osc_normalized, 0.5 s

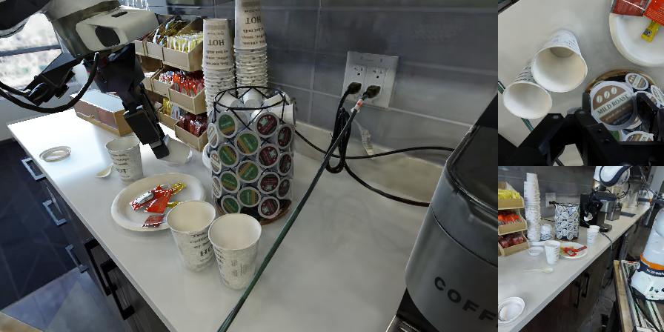R 353 -287 231, 19 -19 -96, 76 65 3, 50. Camera 2 -615 456, 78 35 -52, 40 -92 -3

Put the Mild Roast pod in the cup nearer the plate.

[-0.133, -0.207, -0.134, 0.343, 0.301, -0.004, 0.80]
